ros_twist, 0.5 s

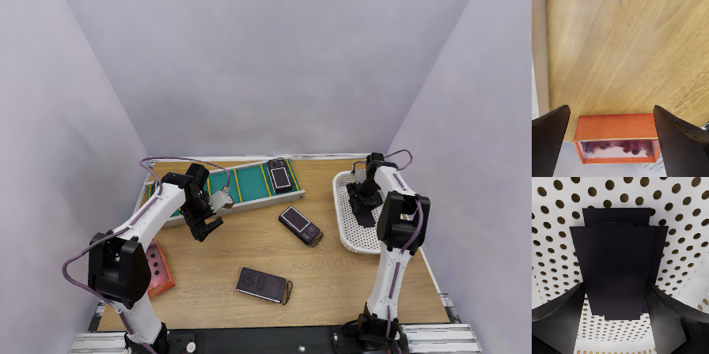R 433 -417 22, 15 1 -99, 9 -100 0, 62. L 336 206 119, 6 -15 -99, -89 -46 2, 86. Camera -66 -8 887, 62 -3 -78, -5 -100 -1

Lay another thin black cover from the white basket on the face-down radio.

right_twist: {linear: {x: -0.009, y: 0.027, z: 0.211}, angular: {x: -0.02, y: -0.06, z: 0.06}}
right_gripper: {position: 0.049}
left_twist: {linear: {x: 0.000, y: 0.000, z: 0.000}, angular: {x: 0.00, y: 0.00, z: 0.00}}
left_gripper: {position: 0.086}
